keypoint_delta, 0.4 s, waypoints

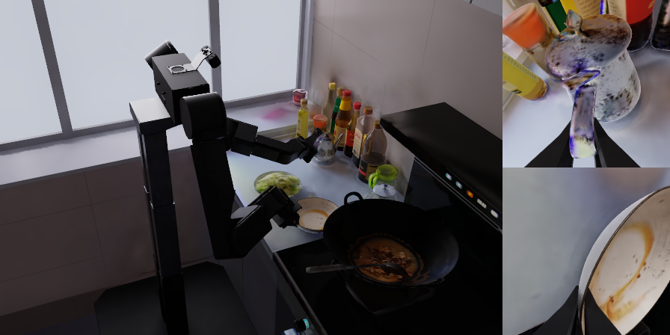R 158 1205 1411, 47 85 24, 76 -53 39, 5. L 255 1181 1857, 46 51 72, 65 35 -67, 17. Base. Camera 1246, 0 56 83, 100 0 0

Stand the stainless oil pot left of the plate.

R503496497507495502499500498 L501494501492488512514500489 B500500500
